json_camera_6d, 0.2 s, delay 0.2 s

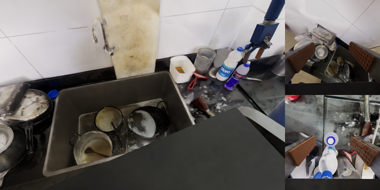R 584 -187 730, 8 76 65, -95 26 -18, 75. L -618 80 253, -28 -25 93, 70 -71 1, 75. Base. Head -21 55. Camera 730, -1 -58 -81
{"right": {"position": [0.584, -0.187, 0.730], "rotation": [0.308, 0.598, -0.740, -0.948, 0.262, -0.183], "gripper": 0.075}, "left": {"position": [-0.618, 0.080, 0.253], "rotation": [-0.656, -0.654, -0.375, 0.702, -0.712, 0.013], "gripper": 0.075}, "base": [0.000, 0.000, 0.000], "head": [-0.366, 0.961]}

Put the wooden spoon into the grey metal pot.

{"right": {"position": [0.577, -0.194, 0.713], "rotation": [0.308, 0.598, -0.740, -0.947, 0.263, -0.182], "gripper": 0.035}, "left": {"position": [-0.618, 0.080, 0.253], "rotation": [-0.656, -0.655, -0.376, 0.703, -0.711, 0.013], "gripper": 0.075}, "base": [0.000, 0.000, 0.000], "head": [-0.366, 0.960]}
